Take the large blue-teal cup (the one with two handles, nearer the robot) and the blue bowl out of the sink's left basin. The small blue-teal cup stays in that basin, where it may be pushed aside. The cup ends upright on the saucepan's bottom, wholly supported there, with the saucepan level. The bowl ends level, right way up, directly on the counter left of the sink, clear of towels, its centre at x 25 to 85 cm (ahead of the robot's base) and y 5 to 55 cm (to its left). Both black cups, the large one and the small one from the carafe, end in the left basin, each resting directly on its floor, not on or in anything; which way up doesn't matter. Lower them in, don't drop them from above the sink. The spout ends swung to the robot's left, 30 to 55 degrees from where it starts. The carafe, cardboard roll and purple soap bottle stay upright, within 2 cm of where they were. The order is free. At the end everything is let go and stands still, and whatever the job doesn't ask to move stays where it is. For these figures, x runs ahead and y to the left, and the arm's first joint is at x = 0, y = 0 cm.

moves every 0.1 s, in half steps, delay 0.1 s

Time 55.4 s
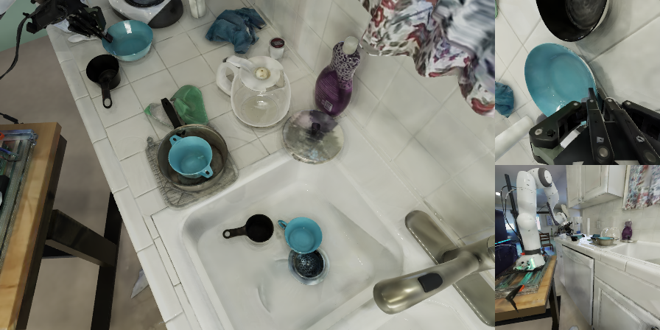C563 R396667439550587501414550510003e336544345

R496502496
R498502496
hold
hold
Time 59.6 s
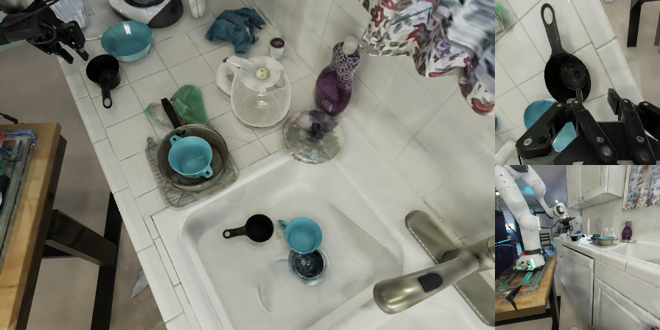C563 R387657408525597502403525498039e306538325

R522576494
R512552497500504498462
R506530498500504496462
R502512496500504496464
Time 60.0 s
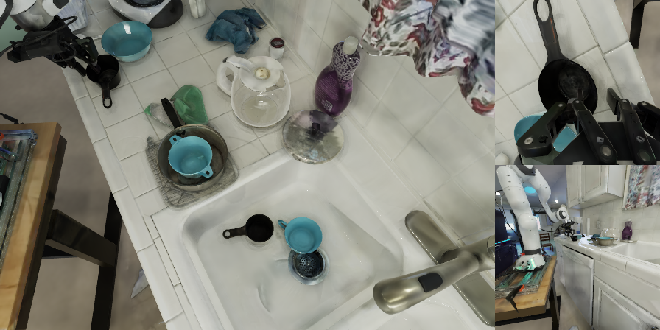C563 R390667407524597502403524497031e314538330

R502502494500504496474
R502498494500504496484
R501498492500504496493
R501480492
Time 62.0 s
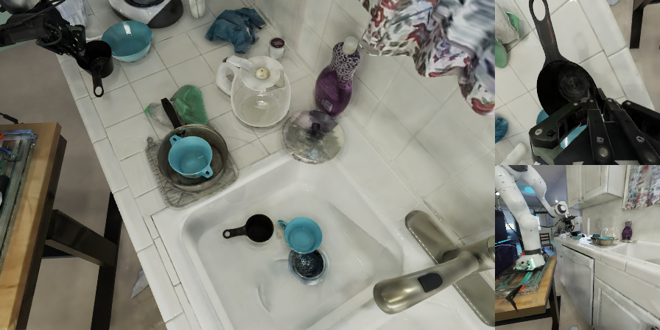C563 R392653404525597501403525500004e305538323

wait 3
R515496489500502500497
R529490480500504500497
R563476451502508500497
R591460429504512500497
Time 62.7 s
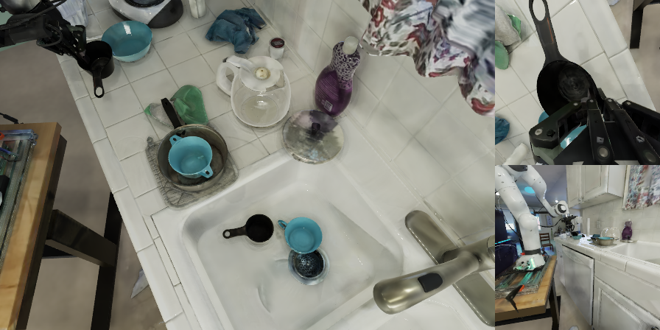C563 R394652403525597501403525501004e305538323

R619448405504516500497
R635442392504518500497
R640442388504520502497
R642446387506520502497
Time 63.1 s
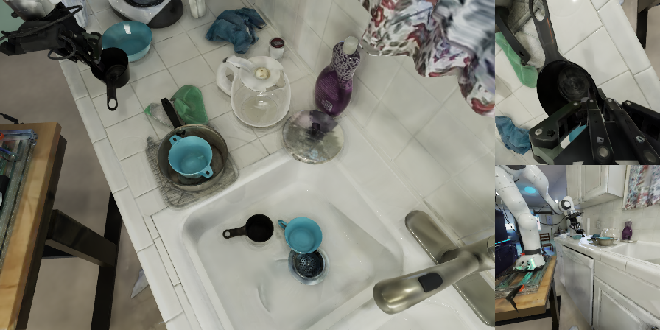C563 R410645389525597502403525509004e306538321

R644454389506520504497
R649464393504520506497
R653474393504520506497
R659482394505520508497
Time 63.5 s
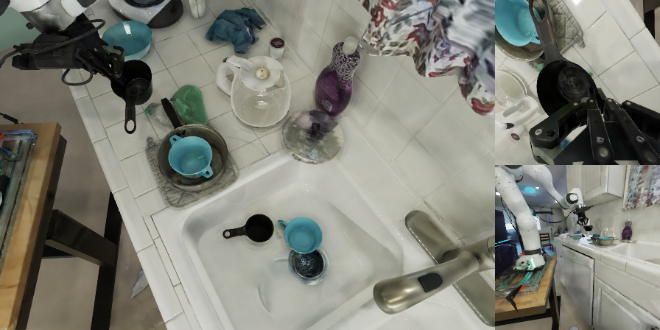C563 R430636371524597503405523520003e311538320

R661490394505520508497
R665496392503520508497
R667506392503522508497
R668512390503524510497
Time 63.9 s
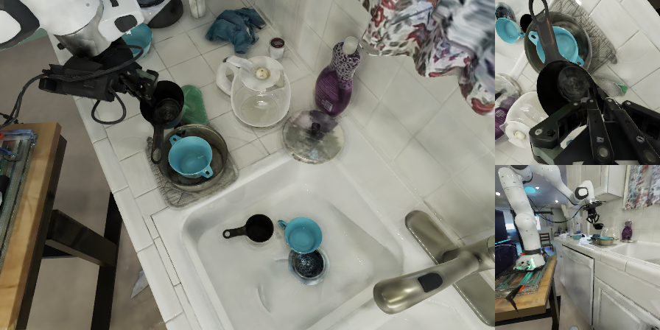C563 R450632353522597504407520531003e324538322

R668524390505524510497
R668532388505524510497
R666548386505526510497
R664560384505528510497
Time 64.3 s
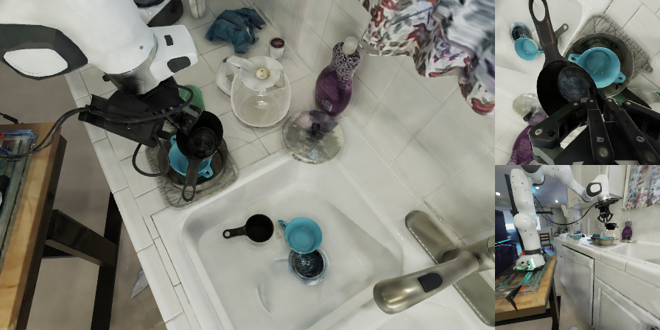C563 R470633336519598505411515543003e341542324

R658580386505530510497
R654594387505530510497
R643616391505532510497
R635630394503532510497
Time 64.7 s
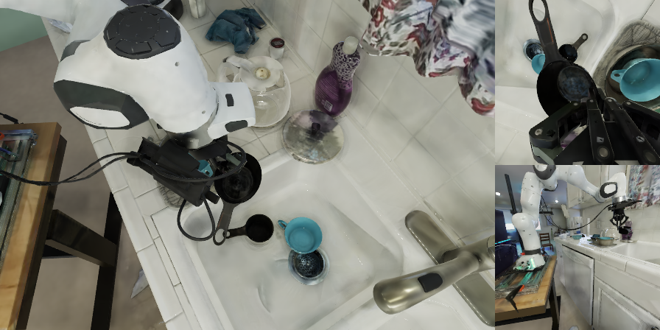C563 R489642319516599505418510556003e361552323

R619648399503534510497
R607658402503538508497
R590668407503540508497
R576674408502542506497
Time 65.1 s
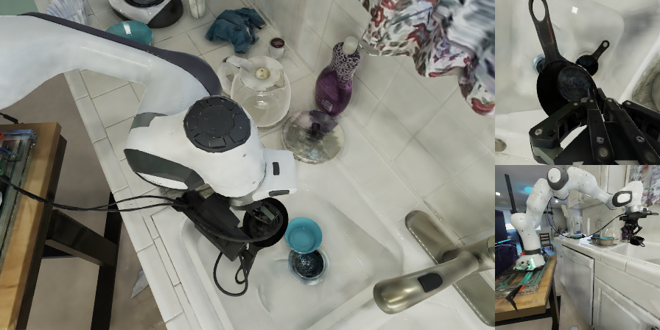C563 R503660305512599505426505567003e379568320

R560680411500544504497
R548682412498544502497
R539684423498540498497
R533684433498536496497
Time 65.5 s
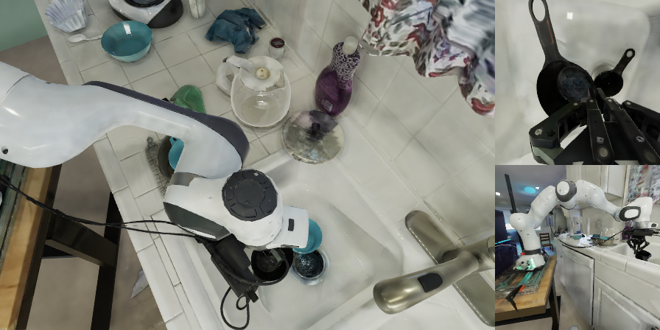C563 R508684293509600504439502579004e389585316

R526666450498528496497
R523646464498520496497
R522612476498514494497
R523584484500512494497
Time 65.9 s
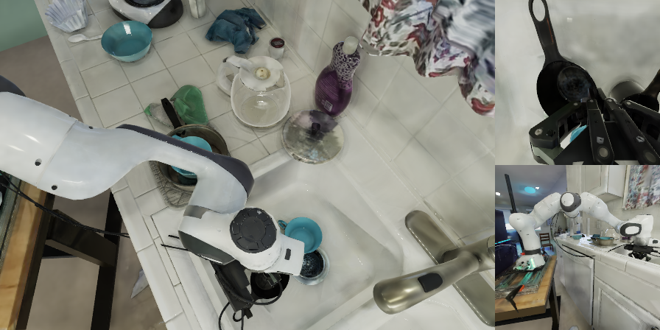C563 R509707288508600502446502584004e394599313

R521554486500512494497
R519534487502510494497
R517524485502510494497
R513520485502510496497
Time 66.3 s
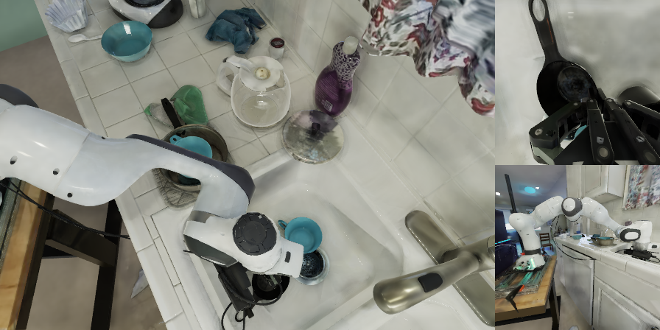C563 R510713288509600502447503584004e395605313

R511522485502510496497
R507524487502510496497
R505524490502508498497
R506518494500506498497
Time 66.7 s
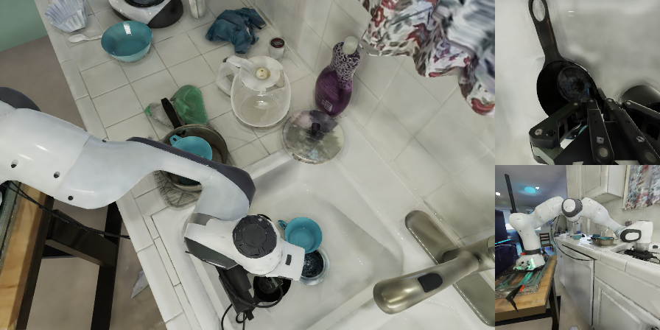C563 R511713286510599502449504586004e396606312

R504510498
R504500500
hold
hold
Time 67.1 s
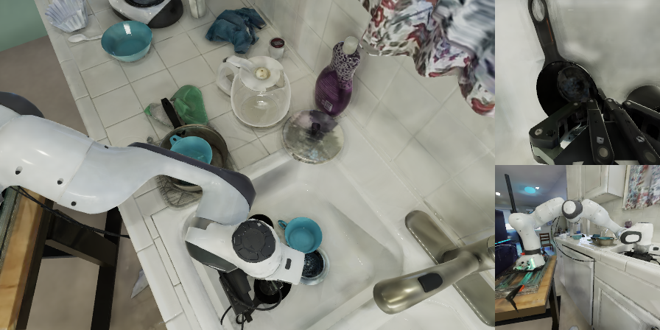C563 R512715286511599502451504587004e396608311

hold
hold
hold
R498500500500500500526
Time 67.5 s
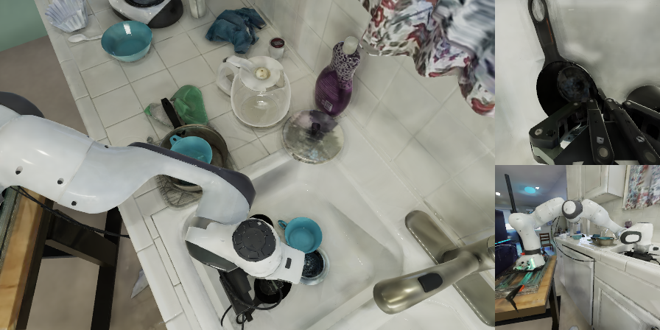C563 R512715286511599502451504587003e396608311

R498500500500500500526
R496482500500500500524
R494464500500500500515
R488418499500502500506
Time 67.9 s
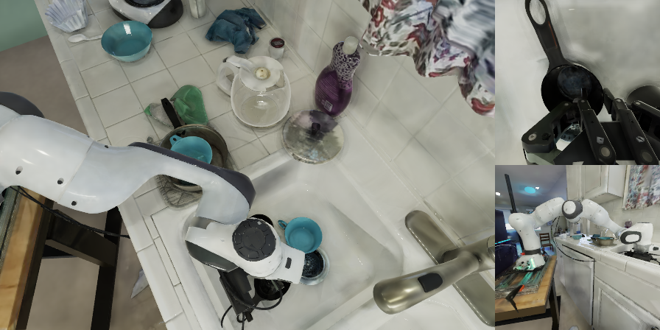C563 R512715286511599501451504587026e396607311

R482374499500502498500
R480338495499512492471
R473318494499520486471
R473318488498528478474
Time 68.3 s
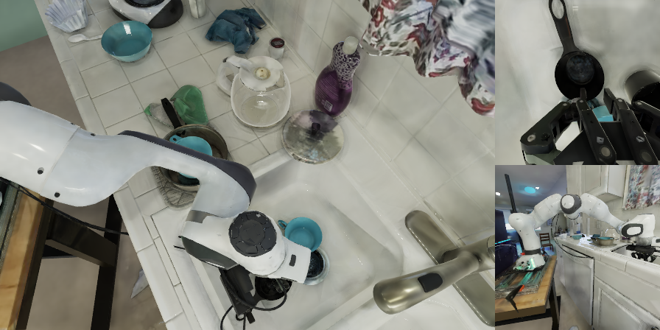C563 R515700284517599500453507588022e394599312

R471330482496532474483
R470344476498536468493
R472354472500538466500
R474358470503540464500
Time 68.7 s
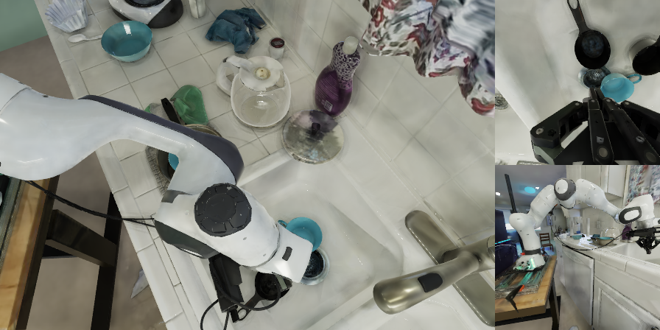C563 R519674281533594495469516594000e387581314

R478360470507540461500
R480360467511540457500
R484360467511538457500
R483362465513536457500
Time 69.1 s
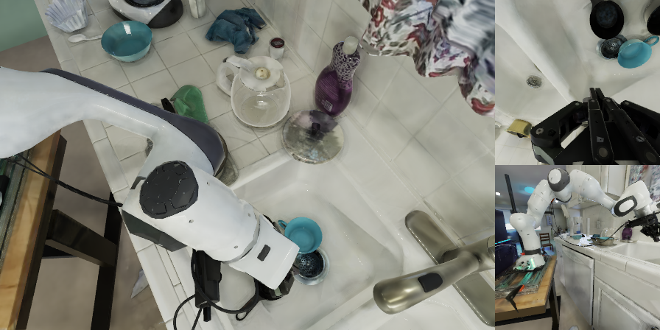C563 R522652275552585488492519598000e380569316

R485364465515536455500
R487366465517534455500
R489370465519532457500
R488388469517526463500
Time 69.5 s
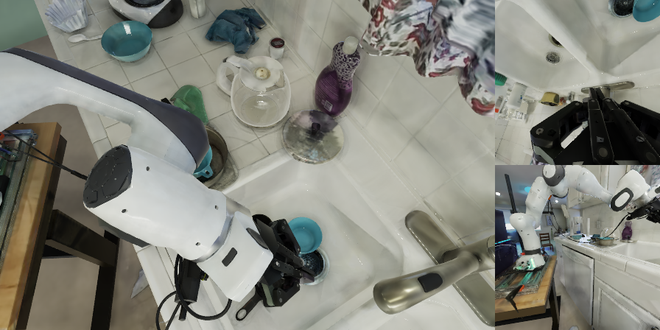C563 R524630269569570482513513598000e375563316

R488402475516522467500
R487432481514516475500
R485454487513510481500
R483478491509506489500
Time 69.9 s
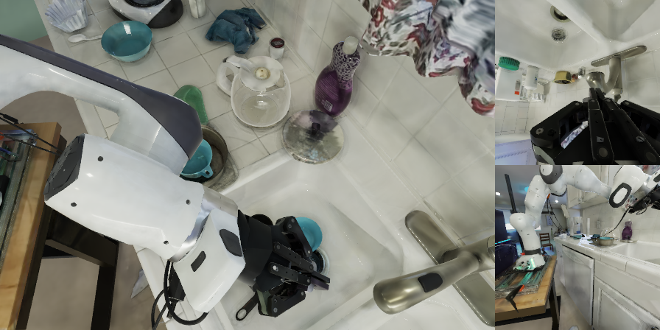C563 R526615266579558478524504597000e372560316

R481492493506504496500
R480498495
R480500497
R480502499
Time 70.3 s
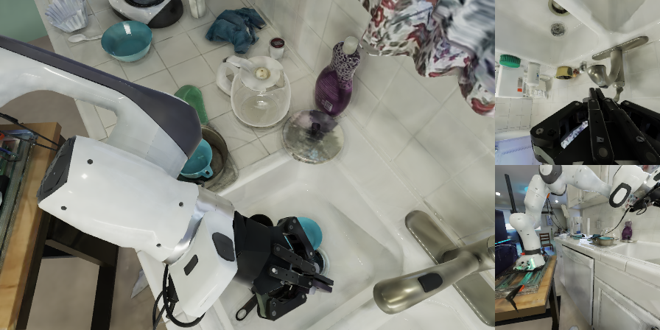C563 R526613265580555478526501597000e371560315

R480502499
R482502499
R484500501
R490498503
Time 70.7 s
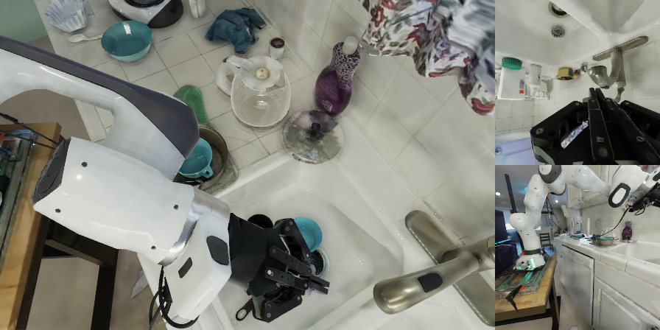C563 R525613264580556478527499596000e371559315

R494498502
hold
hold
R504502502
